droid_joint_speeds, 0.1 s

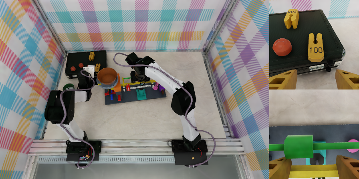R joints 40 120 114 -68 11 31, 378 -25 149, 33 2 -94, 12 -99 2, 57. L joints -2 99 40 36 3 1, 461 279 99, 91 -8 -40, -9 -100 0, 48. Camera -163 1 960, 50 1 -87, -1 -100 -1

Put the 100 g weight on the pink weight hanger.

[0.00, -0.01, -0.01, 0.01, 0.00, 0.00, 0.38, 0.00, 0.00, 0.00, 0.00, 0.00, 0.00, 0.48]
